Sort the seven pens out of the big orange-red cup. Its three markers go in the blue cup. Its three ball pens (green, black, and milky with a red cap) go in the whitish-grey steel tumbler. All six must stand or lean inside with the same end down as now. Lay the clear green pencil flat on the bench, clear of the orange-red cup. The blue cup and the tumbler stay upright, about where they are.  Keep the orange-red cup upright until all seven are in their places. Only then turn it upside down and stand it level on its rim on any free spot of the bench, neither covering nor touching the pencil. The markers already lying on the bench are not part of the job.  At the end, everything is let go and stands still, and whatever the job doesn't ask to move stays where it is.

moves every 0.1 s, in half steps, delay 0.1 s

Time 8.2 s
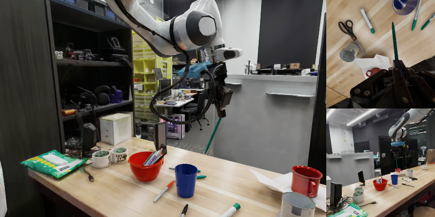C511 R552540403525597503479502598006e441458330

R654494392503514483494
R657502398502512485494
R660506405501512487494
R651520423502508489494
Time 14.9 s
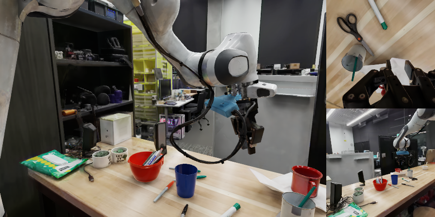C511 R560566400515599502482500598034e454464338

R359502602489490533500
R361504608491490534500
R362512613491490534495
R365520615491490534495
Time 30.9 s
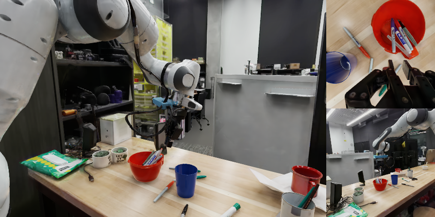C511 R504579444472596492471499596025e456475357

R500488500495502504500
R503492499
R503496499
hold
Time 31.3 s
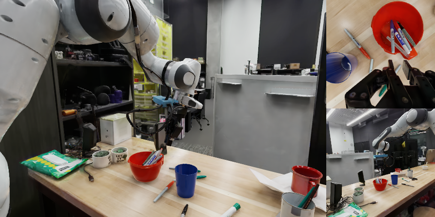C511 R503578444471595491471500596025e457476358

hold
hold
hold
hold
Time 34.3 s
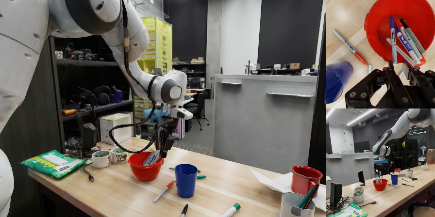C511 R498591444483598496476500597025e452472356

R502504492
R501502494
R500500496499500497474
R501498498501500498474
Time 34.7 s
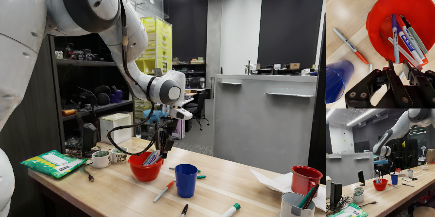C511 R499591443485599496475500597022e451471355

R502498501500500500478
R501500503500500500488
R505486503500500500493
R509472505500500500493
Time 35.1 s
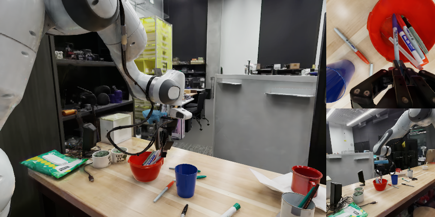C511 R499591442486599496475500597007e451471355

R509442505501500494493
R509418505503498490493
R500384504505496480493
R491360499508492472493
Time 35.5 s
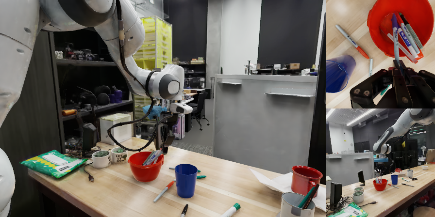C511 R501584444490599499474499597007e448468352

R485346491509492466493
R483340482511490462493
R507350457515490455493
R531362437517488449493
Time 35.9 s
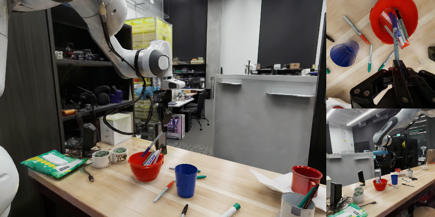C511 R501558445511599505469499595007e438460340

R562390409519488446493
R580412390520488444493
R591452384517490452493
R596482387514490462493
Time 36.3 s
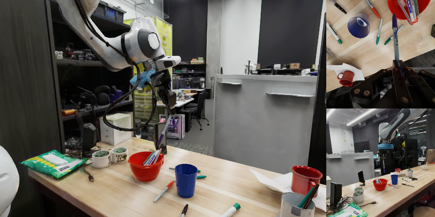C511 R512542433539591516463499593007e428455325

R589518406508494475493
R584538427505494484493
R567542454501494491493
R554536472498494496493
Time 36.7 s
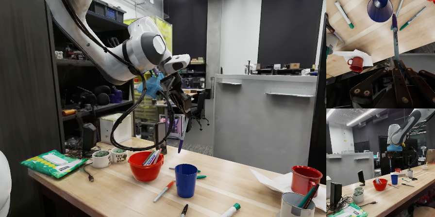C511 R523544420548585521462499592007e425455318

R538524490497494498493
R527514502
R522508506
R519504507
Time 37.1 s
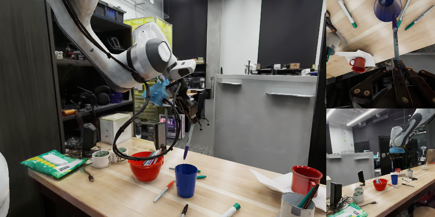C511 R526547417548585522461498592007e426455319

R520504505
R520504505
R519504507
R516502508
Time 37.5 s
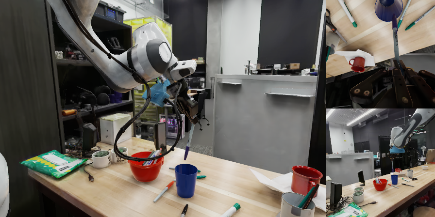C511 R527548417548585522460499592007e426455319

R513500510
R507496509
R503496507
R498498503
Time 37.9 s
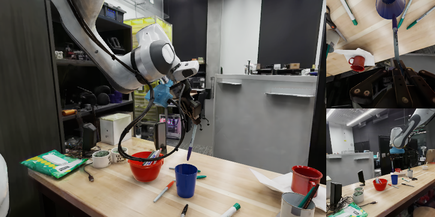C511 R529548418548585521459500591007e427455321

hold
R497500498
R498500496
R498500496
R498500496
R498500496
R496500495
R496500495
R495500497
R495500497
R495500497
R495500497
R495500497
R493514496
R490528494
R485564491
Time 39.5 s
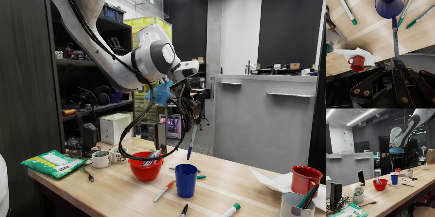C511 R529548418548585521459500591006e428455321

R480592490
R481604493
R483608497
R487596502
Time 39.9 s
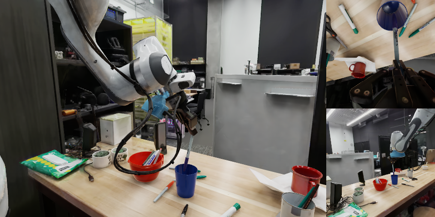C511 R526559415548586519460502592006e429455323

R488584504505498499493
R491568507505498499493
R490556508507498500493
R494538510507498500493
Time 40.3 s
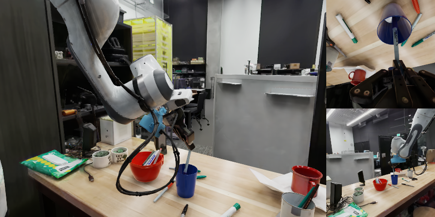C511 R524571414548586518461503592006e433456327

R496524511507496500493
R496512511507496500527
R497508512505496499527
R496506511505496499526
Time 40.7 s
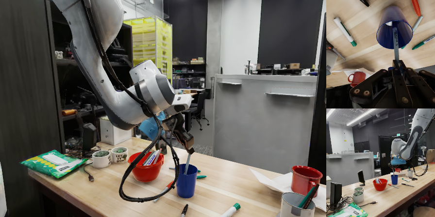C511 R524574414548586518461502592017e435457328

R496506511505496499516
R493490508504498500507
R492474502
R480442509499494506500
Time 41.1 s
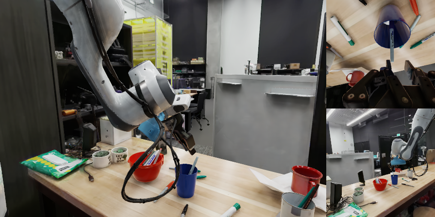C511 R523573415549585521461500592033e434456328

R471412517494488510500
R453424551478472524500
R439448582465460539500
R430482617457448551500
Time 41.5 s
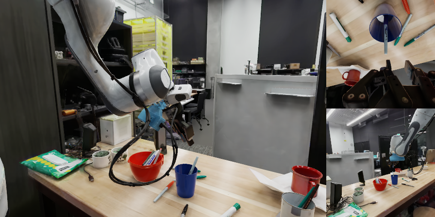C511 R519564420539590519453502588034e433456328

R433508639455442559500
R441536649453440563494
R445556654452438564494
R452564646457444560493
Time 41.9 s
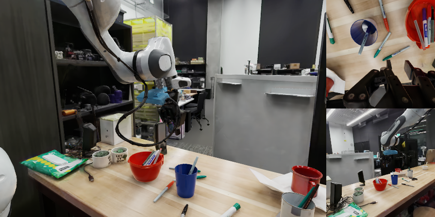C511 R508564436510599504431504572028e439461340

R453564637464450556500
R464548611473462545500
R469532586481470535500
R478510557488480523500
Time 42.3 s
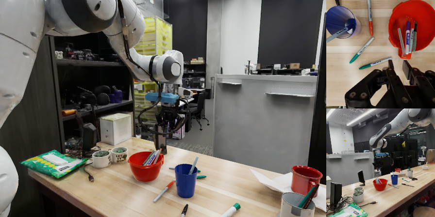C511 R504573450491599489419500559025e450472357

R482496538494486517500
R481486524497490512500
R479482515498492511500
R477484512498494511500
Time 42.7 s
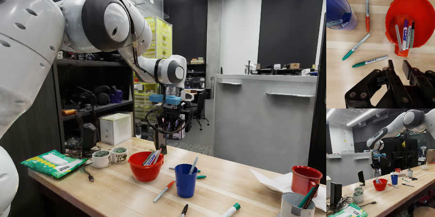C511 R504575454487598485417498555025e454479364

R475486511498494511500
R480492509500494507500
R489498507
R495502501
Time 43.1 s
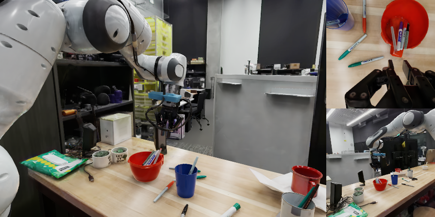C511 R501573456484598485415494553025e454480364

hold
R503500495
R505498496
hold
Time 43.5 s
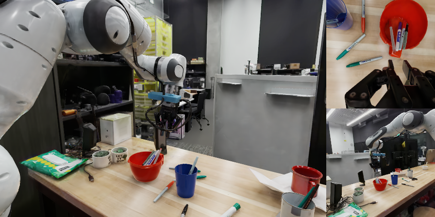C511 R501574456483597485415494552025e454480365

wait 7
R495512497498502499500
R493524496498502496500
R487546494495504492500
R482568491495506490500
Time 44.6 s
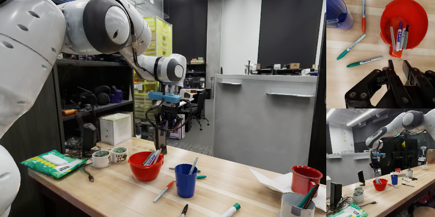C511 R500575456483597484415494552025e454480365

R485570491496506488500
R492564490498506487500
R497550486498504487500
R500538484500504488500
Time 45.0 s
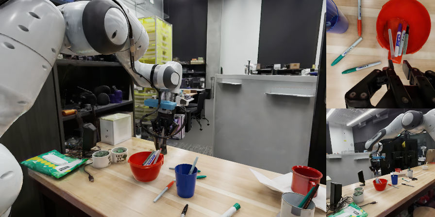C511 R497582455484597482416496554025e453480366

R501532482501502491500
R501528482501502491500
R502520485501502491500
R503512488501502491500
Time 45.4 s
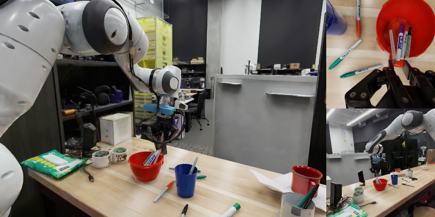C511 R496586453485597482416497554025e453480366

R503506490501502491500
R503504490501502491500
R503504490501502491500
R503504490501502491500
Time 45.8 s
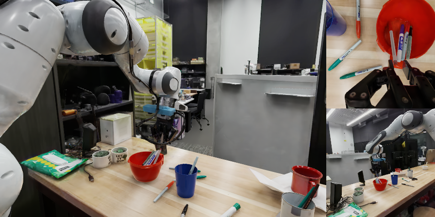C511 R497587453485597482416498555025e453480366

R502502492502502492500
R499500495
R498498496501500498474
R497498498500500500474
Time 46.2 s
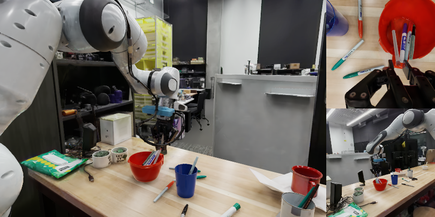C511 R497587452489598482417500555022e452479365

R499500502500500500478
R500502504500500500488
R502488508500500500493
R505472510500500500493
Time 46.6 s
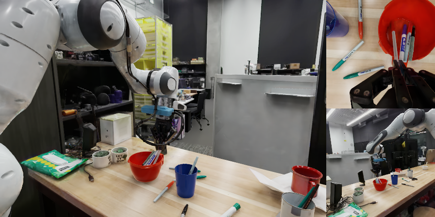C511 R497587452489598482417501555007e451478364

R509440508502506497493
R512414507504512493493
R514378497507524488493
R514354485510534483493
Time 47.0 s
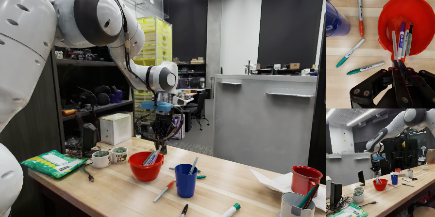C511 R498580453491599486419501558007e450476362

R512340472510540480493
R509336461511542478493
R521346445509544477493
R533358433509544477493
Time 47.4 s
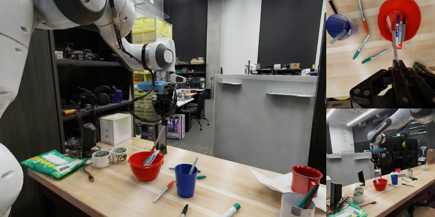C511 R501554453503600496434505575007e444467351

R569398404507542481493
R599434382508538484493
R625468365506532487493
R642490361507528488493
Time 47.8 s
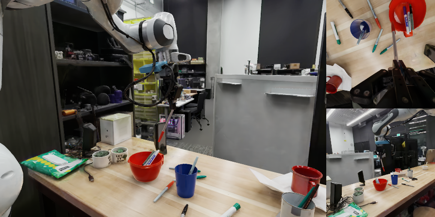C511 R514539439513599499451507587007e439460340

R647498364507526488493
R645500368508524486493
R642496373508520486493
R641494375508518486493
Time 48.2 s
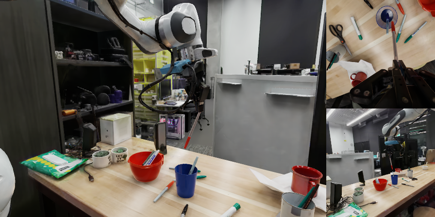C511 R537539418521598501466507594007e439458333

R642490373508518486493
R645490375508518486493
R648490374508518486493
R649490377507518488493
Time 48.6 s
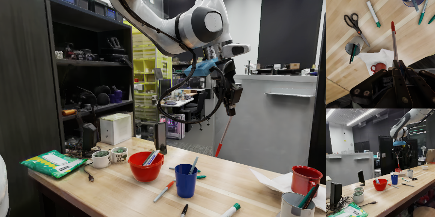C511 R556537401528596502477504597007e441458330

R651498381507518488493
R654504387507516488493
R649520408507512492493
R641532424506508494493
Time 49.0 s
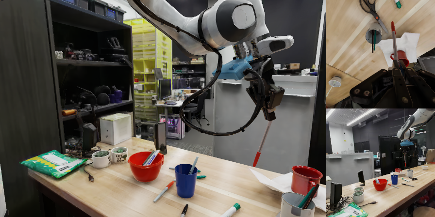C511 R577536377536593502490502600007e446459328

R629546445
R619556457
R598550473
R582542484
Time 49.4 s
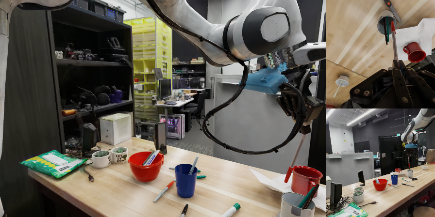C511 R590543367537593502494500600007e454463330

R562524498
R546510505
R536500510
R530496509
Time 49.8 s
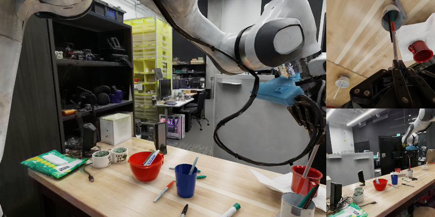C511 R595547366537593502494501600007e458465332

R528498508
R526500507
R525502506
R520500502
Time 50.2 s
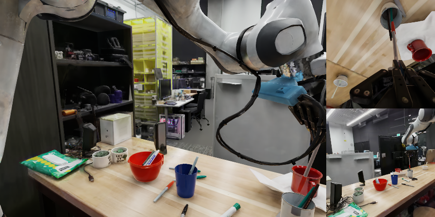C511 R597547367537593503492500600007e460466333

R511496502
R502494501
R496494500
R494496499
